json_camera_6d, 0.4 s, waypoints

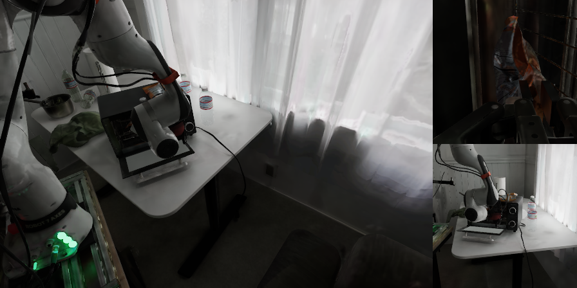R -289 -99 964, -42 -34 84, 15 89 43, 15. Camera 647, -6 -77 -63
{"arm": {"position": [-0.289, -0.099, 0.964], "rotation": [0.893, -0.312, 0.324, 0.154, 0.888, 0.433], "gripper": 0.015}}

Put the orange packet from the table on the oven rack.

{"arm": {"position": [-0.289, -0.100, 0.964], "rotation": [0.893, -0.313, 0.324, 0.151, 0.885, 0.440], "gripper": 0.030}}
